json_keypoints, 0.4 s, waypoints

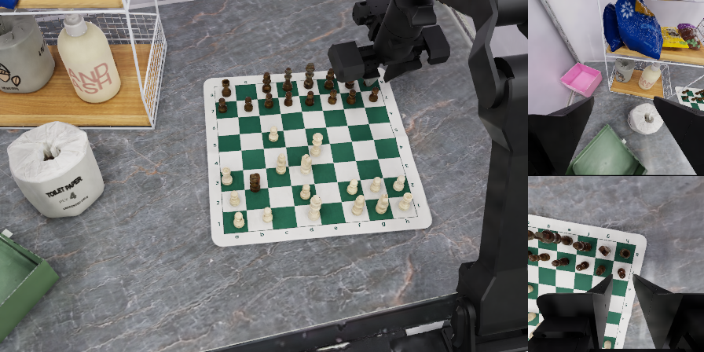R 446 -321 54, 18 1 -98, 6 -100 -1, 29. L 354 306 293, 77 0 -64, 0 -100 0, 86. Camera -125 3 712, 53 -12 -84, -21 -98 1
{"right": {"points": [424.4, -323.2, 171.8, 444.3, -296.8, 53.8, 447.0, -345.9, 53.6]}, "left": {"points": [262.0, 305.1, 370.1, 354.2, 252.6, 293.0, 354.0, 358.6, 293.4]}}

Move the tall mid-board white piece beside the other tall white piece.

{"right": {"points": [362.9, -228.5, 191.7, 371.3, -197.9, 73.4, 392.3, -242.6, 73.6]}, "left": {"points": [261.9, 305.1, 370.3, 354.2, 252.4, 293.3, 354.0, 358.4, 293.6]}}
